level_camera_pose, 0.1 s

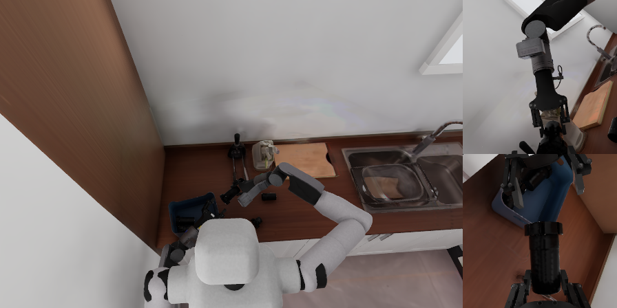R 22 1062 526, -65 75 14, -54 -58 61, 41. L -60 1047 439, 67 -19 72, 60 71 -37, 70. Camera 1281, 0 82 57, 100 0 0
R505765382435575514446442561041 L485762360567481572560571463070

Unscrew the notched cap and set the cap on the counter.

R508764381436576514444442559000 L487765359569483571556574463070
